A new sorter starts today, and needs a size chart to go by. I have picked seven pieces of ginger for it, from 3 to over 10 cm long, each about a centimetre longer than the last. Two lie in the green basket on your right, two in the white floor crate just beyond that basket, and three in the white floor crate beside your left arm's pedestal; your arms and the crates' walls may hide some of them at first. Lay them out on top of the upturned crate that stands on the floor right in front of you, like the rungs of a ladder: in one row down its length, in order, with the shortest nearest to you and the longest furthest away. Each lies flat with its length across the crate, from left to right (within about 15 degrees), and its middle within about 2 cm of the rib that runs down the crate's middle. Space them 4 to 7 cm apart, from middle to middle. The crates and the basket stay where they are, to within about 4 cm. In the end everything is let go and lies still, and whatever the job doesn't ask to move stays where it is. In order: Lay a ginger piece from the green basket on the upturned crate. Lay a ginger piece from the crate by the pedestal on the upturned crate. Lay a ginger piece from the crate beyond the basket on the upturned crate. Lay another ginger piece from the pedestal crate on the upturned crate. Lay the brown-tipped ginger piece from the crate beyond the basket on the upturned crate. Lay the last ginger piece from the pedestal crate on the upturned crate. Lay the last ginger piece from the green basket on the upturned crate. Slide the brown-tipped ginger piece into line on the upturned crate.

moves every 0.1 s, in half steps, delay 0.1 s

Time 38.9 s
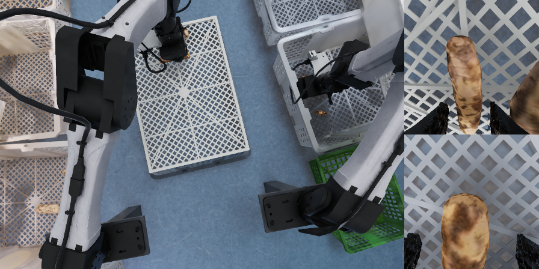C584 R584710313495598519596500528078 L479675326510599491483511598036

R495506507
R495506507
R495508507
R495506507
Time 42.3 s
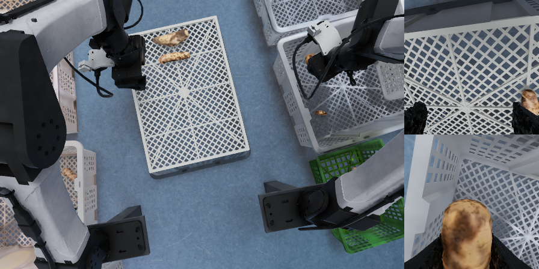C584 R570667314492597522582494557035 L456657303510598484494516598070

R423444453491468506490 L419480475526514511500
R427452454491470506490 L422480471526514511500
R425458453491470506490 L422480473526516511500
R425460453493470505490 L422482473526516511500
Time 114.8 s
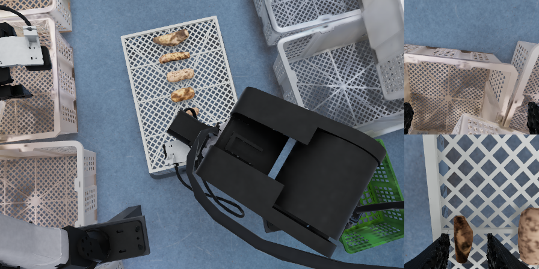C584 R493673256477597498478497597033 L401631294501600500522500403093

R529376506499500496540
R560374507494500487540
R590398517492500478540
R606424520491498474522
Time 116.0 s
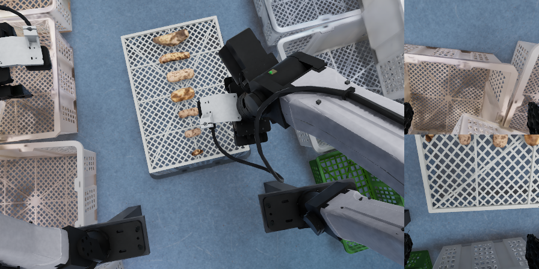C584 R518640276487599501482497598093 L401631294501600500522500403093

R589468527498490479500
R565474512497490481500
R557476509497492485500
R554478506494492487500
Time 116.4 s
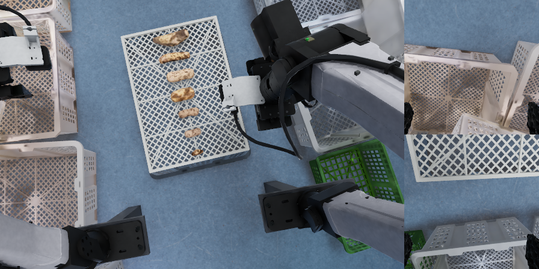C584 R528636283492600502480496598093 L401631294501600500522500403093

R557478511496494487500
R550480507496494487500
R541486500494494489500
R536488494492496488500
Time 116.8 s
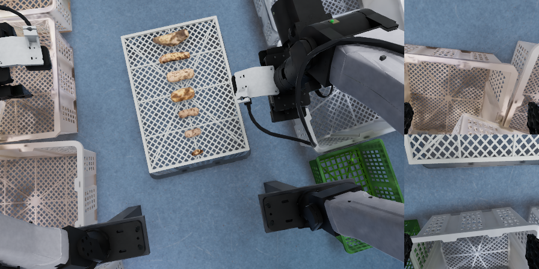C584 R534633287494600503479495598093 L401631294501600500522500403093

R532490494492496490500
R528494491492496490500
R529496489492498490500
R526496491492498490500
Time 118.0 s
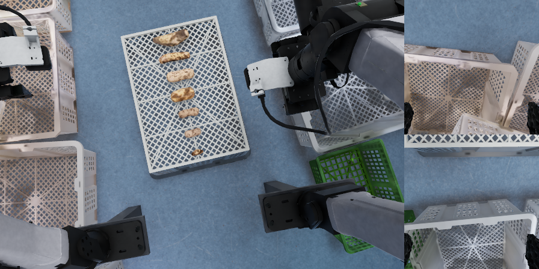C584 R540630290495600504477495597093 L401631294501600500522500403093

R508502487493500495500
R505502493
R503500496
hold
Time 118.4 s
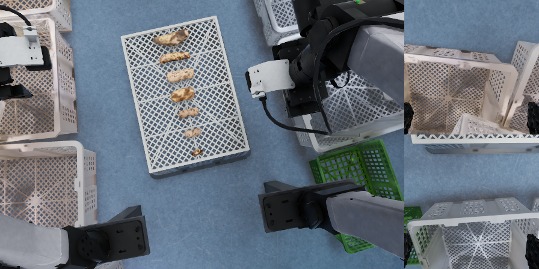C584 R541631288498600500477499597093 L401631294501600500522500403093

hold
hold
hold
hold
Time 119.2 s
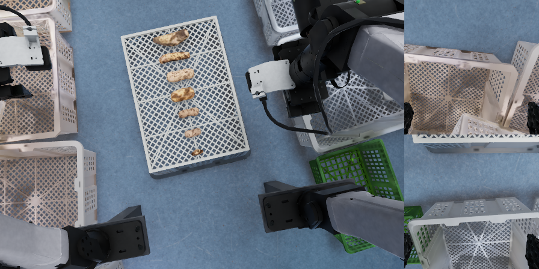C584 R541631288498600500477500597093 L401631294501600500522500403093

hold
hold
hold
hold
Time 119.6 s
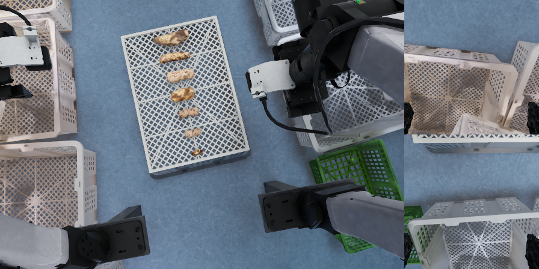C584 R541631288498600500477500597093 L401631294501600500522500403093

done
